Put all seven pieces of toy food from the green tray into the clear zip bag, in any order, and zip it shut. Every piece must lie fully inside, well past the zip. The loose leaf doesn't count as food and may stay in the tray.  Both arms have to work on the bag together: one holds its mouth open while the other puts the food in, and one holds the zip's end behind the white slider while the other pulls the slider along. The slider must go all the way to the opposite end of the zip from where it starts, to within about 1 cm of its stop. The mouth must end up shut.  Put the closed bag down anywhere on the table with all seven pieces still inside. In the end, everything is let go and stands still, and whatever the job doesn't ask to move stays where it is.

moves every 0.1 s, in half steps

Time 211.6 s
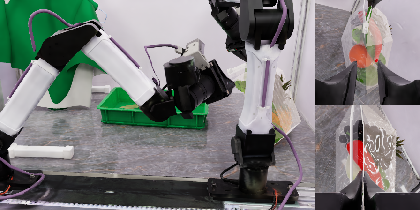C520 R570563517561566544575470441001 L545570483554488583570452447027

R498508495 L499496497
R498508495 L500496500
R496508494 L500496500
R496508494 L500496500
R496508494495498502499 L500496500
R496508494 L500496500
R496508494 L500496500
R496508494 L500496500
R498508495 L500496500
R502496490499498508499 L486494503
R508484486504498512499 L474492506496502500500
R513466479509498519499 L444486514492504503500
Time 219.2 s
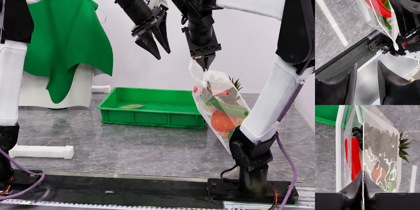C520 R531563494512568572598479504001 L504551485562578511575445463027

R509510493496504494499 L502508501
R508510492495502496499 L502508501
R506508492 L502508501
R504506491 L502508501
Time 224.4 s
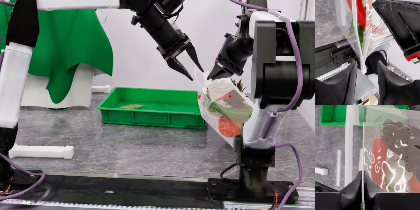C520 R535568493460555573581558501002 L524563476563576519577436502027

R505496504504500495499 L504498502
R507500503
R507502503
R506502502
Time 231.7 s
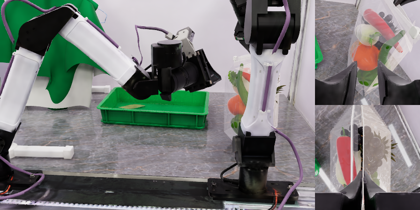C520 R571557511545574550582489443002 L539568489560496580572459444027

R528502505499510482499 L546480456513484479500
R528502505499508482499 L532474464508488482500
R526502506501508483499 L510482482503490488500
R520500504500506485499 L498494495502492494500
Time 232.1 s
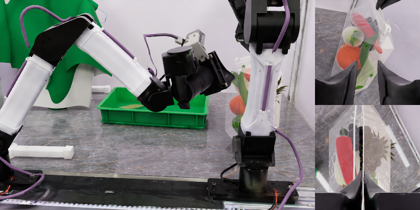C520 R573558512548573549580487442002 L545565484557488581570455444027

R515496500500504489499 L494502500501494498500
R511494500499502493499 L495504496
R505496498 L495506496
R503496497 L495506496
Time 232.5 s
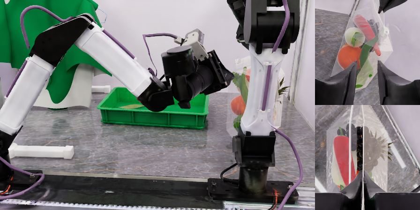C520 R575558512552570548578483440001 L544565485555487582570454446027

L498508495
L499508493
L500510494
L500506496
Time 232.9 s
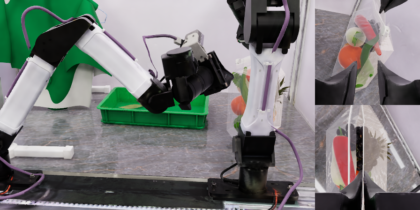C520 R575558512553570548578482440001 L544565484555487583571454446027

L501504498
hold
R498496499 L500504500
L500504500
R496498498 L499504502
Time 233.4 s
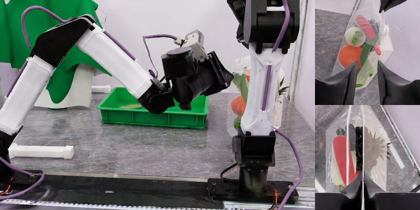C520 R575557512553570548578482440001 L544565484555487583571455446027

hold
L500504500
hold
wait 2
L504496502505500509500
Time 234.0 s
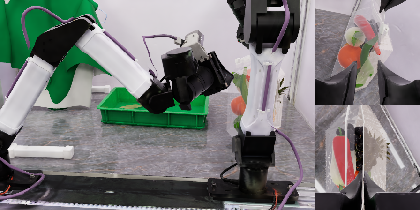C520 R575557512553570548578482440001 L544565484555487583571455446027

L508490501511500515500
L520474504524500532500
L533456505534500542500
L540454512530502536500
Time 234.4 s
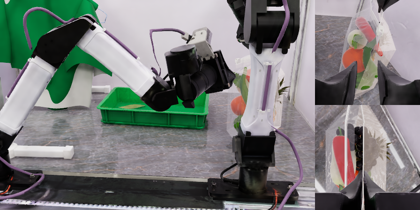C520 R575557512553570548578482440001 L546563484555487582576469444027

L537464520523504527500
L532482526514504519495
L530494528508504512495
L522494526505502509474
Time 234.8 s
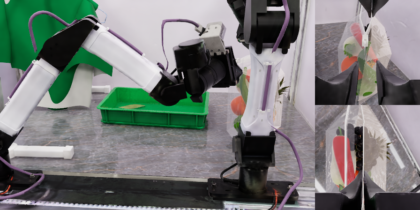C520 R575557512553570548578482440001 L551561485558486580578480440019

L512490522503502503477
L507484514502502501486
L507480509
L507480509
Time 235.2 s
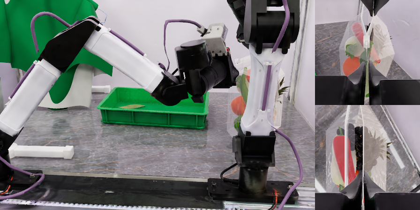C520 R575557512553570548578482440001 L551562487558487581578482441002

L507480509
L507480509
L505482509
L503482508
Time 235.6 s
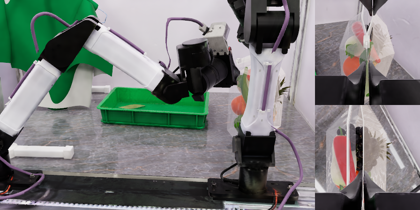C520 R575557512553570548578482440001 L552562486558488580579483440002

L503484508502502494499
R496502498 L501484507502502494499
R496502498 L501484507500502494499
R497502497 L501486507500500494499
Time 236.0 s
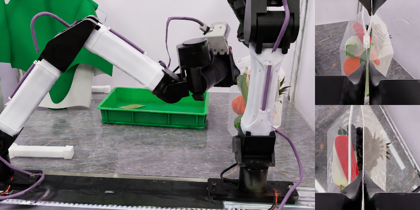C520 R575557513553570548578483440001 L552562487559488580578484440002

R495504496 L500486504500500494499
R496504494 L500486504500500494499
R496504494 L500488504500500494499
R496504494 L500488504501500492499
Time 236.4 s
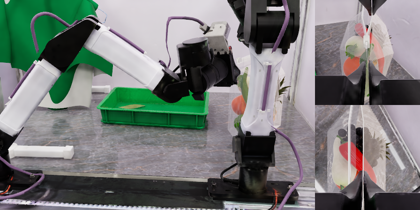C520 R575557513553569549578483440001 L552562487559488580578484440002

R496504494 L500488504501500492499
R496504494 L500488504501500492499
R496504494 L500488504501500492499
R498504495 L500488504499500491499
R497504497 L500488504499500491499
R497504497 L500488504499500491499
R497504497 L501488503499500491519
R497504497 L500488504499500491519
R497502497 L498488504499500491516
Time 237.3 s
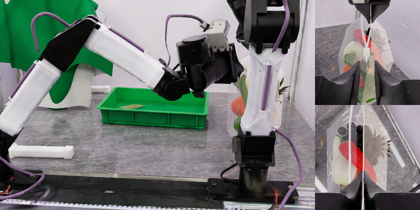C520 R574558512551572547579483440002 L553559489559486579577483439019

R505498504 L496502494
R510494506 L497514481
R510494508504500495499 L496518483
R510494508504502495499 L497520486
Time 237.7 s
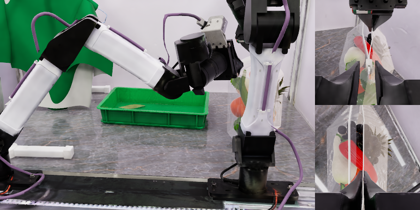C520 R573558511551572547579483441002 L553557490558484580577480439019

R508494508504500495499 L496520488498498506500
R508494508 L495520491498498506500
R508494508 L494518498500498506500
R508494508 L497510503
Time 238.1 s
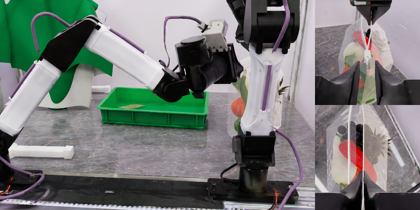C520 R573558511551572547579482442002 L552560488558486580578481440019

R505494509505502498499 L498502506
R503496508505502498499
R504496506
R504498502
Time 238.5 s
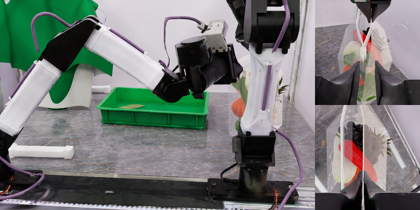C520 R574557512551571549579483442002 L552560488558486580578481440019

R504498500
R503500497
R503500497
R503500497
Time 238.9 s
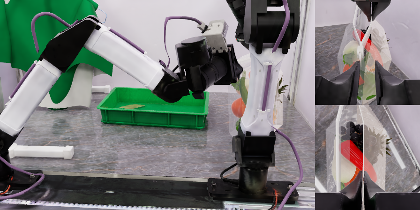C520 R574557513551571549579483441002 L552560488558486580578481440019

hold
L501496498
L501496498
L501496498
L500496500
L500496500501500498480
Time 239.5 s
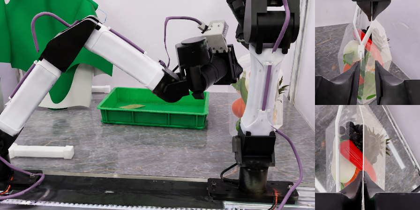C520 R574557512552570548579483441002 L552560488558486580578482440019

L500496500500500500480
L501496498501500498488
L503494499
L503494499
